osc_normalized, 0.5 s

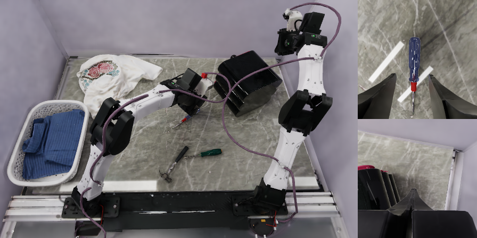R 599 -437 213, 80 10 -59, 17 -98 6, 0. L 391 -68 66, 38 -43 -82, -75 -66 0, 50. Camera -124 9 860, 50 -3 -86, -2 -100 2

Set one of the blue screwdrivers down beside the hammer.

[0.001, -0.003, 0.000, 0.000, 0.000, 0.000, 1.00, 0.012, -0.022, -0.155, 0.001, 0.002, -0.012, -0.22]
